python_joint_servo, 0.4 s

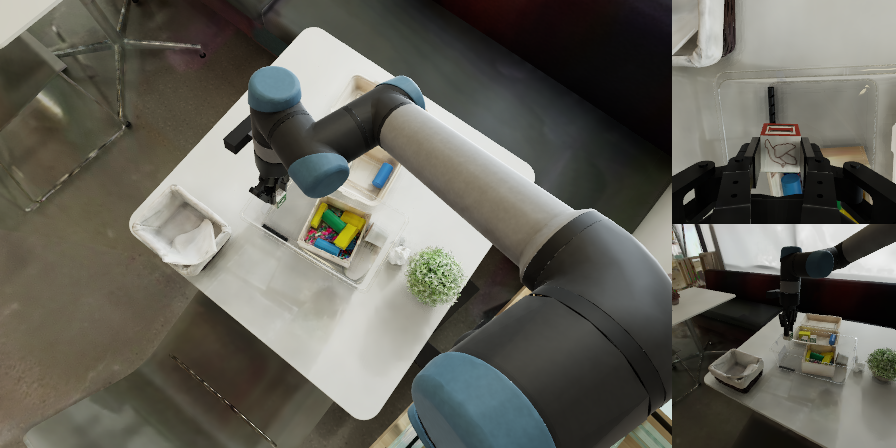R joints -187 -74 102 -112 -78 -23, 558 118 171, -8 22 -97, 26 -94 -24, 28. Camera 274 197 945, 19 -16 -97, -64 -77 0
arm.servo_j([-3.265, -1.286, 1.775, -1.954, -1.358, -0.406])
arm.gripper.move(0.028)

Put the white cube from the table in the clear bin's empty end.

arm.servo_j([-3.279, -1.245, 1.732, -1.932, -1.346, -0.477])
arm.gripper.move(0.000)
